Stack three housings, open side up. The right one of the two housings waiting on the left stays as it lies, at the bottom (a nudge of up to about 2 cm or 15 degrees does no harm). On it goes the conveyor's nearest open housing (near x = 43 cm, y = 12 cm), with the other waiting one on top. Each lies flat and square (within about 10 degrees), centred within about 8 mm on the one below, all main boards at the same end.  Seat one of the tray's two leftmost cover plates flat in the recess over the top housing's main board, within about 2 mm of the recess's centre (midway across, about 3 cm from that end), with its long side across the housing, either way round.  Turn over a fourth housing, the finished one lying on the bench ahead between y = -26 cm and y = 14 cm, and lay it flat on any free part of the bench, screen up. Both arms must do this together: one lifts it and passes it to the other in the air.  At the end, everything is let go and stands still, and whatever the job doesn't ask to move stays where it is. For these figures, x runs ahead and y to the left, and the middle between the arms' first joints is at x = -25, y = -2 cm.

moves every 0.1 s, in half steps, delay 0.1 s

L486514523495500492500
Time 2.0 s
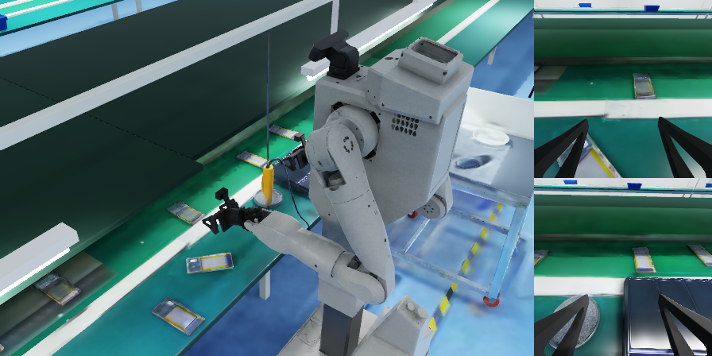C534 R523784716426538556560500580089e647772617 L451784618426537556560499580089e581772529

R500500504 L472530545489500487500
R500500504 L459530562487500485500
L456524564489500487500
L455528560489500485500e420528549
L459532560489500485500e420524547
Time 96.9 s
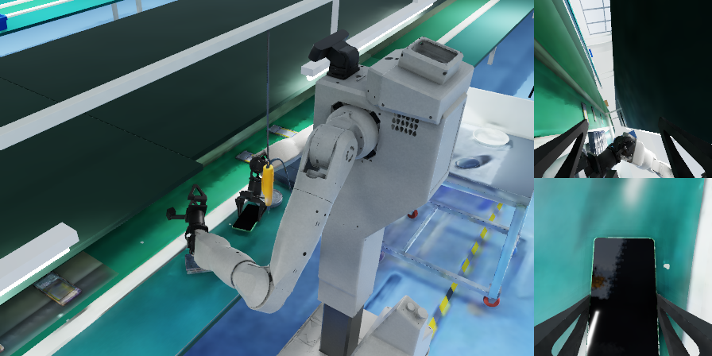C534 R483821658481582446406501535080e592746721 L434774640484470594523406474089e505760504

R496510498
R496510498
R494508499
R494504499
R494504499
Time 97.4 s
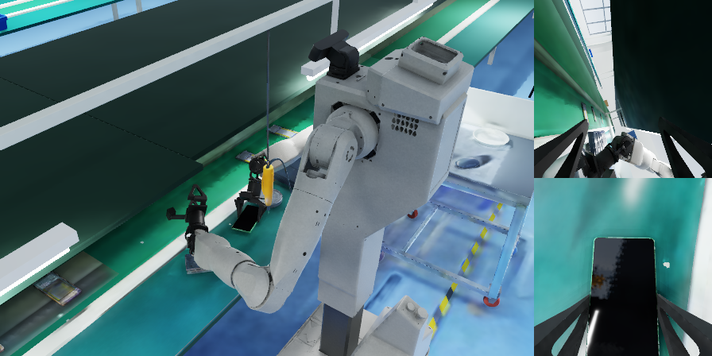C534 R483822658481582446406501535080e592746721 L434774640484470594523406474089e505760504

R494504499
R494502499
R494502499
R494502501
R494502499
R494502499
R496502500
R496502500
R496502500
R496502500
R496502500
R496502500
R496502500
R496502500
R496502500
R496502500500502500514
R496502500500502500511
R496502500500500500510
R502502498
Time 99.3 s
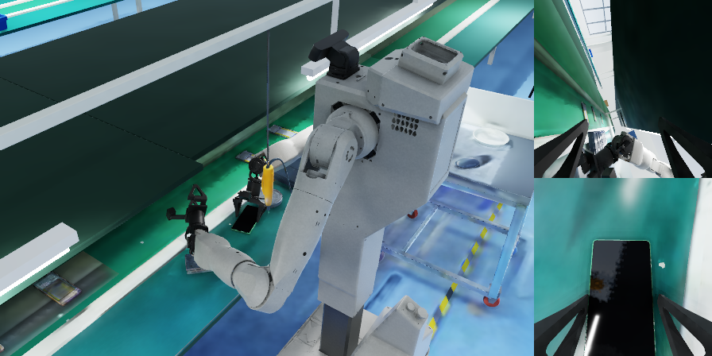C534 R481822659479582446407500536088e591746721 L434774640484470594523406474089e505760504

R506502497
R506502497
R504502498
R506486497
R508470497
R507444505
R505426516
R506414546
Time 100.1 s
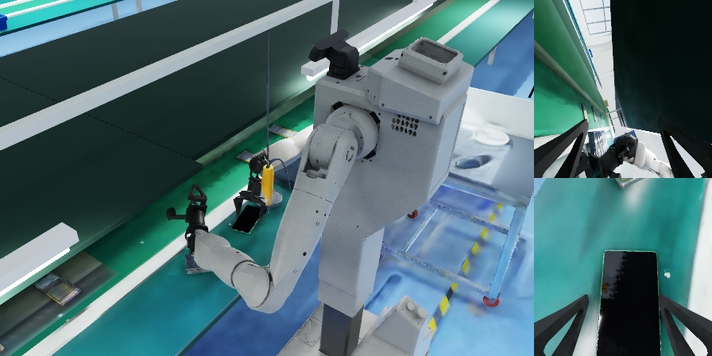C534 R483818655481581445406501534090e592745722 L434774640484470594523406474089e505760504

R507408562
R508442549
R505476530
R503496510
R504500502
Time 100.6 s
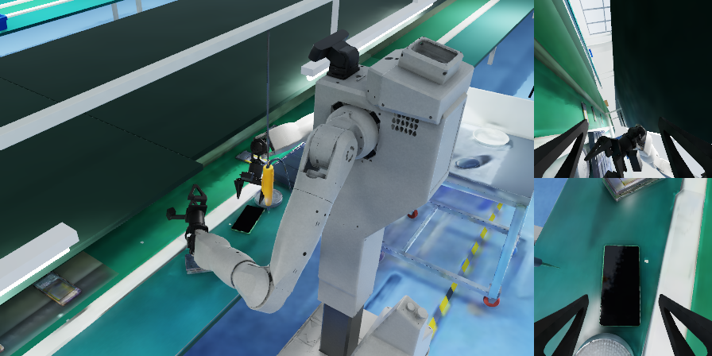C534 R483804664479582446406499535090e596738728 L434774640484470594523406474089e505760504

R502496502
R500496504
R500498504
hold
hold
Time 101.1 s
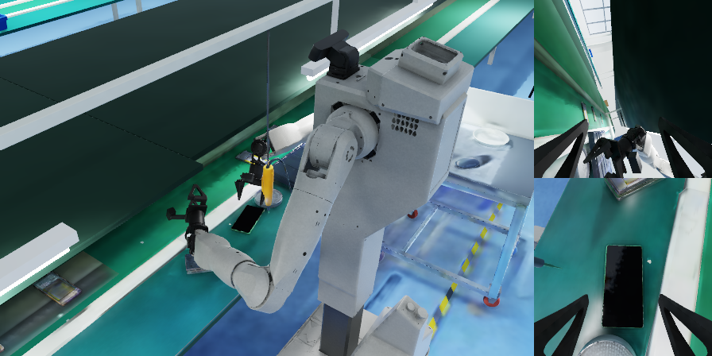C534 R484805664480582446406500535090e596738728 L434774640484470594523406474089e505760504

hold
hold
hold
hold
hold
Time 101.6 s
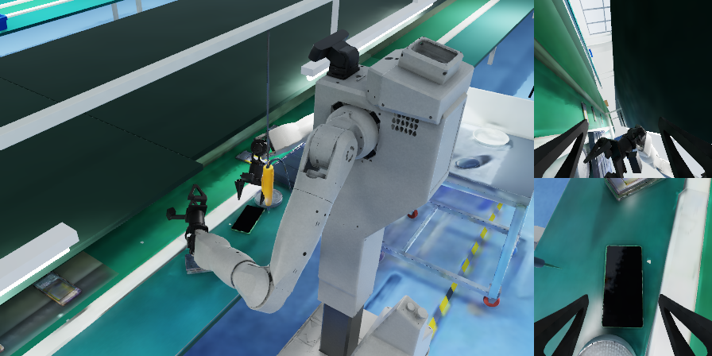C534 R484804664480582446406500535090e596738728 L434774640484470594523406474089e505760504

hold
hold
hold
hold
hold
